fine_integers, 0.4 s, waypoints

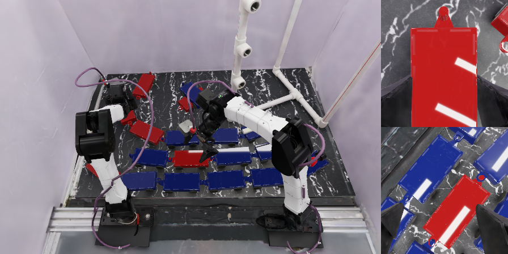R 208 59 165, -53 64 -55, 77 63 -1, 91. L 492 411 55, 70 37 -62, 47 -88 1, 71. Camera -175 15 939, 53 6 -84, 4 -100 -5
20823,5898,16457,-9468,-19790,-4968,9113,49221,41108,5468,-25749,-6446,-12516,7062

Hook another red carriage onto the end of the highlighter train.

20808,5897,16471,-9465,-19788,-4970,9164,49171,41058,4198,-25854,-6399,-12205,5826
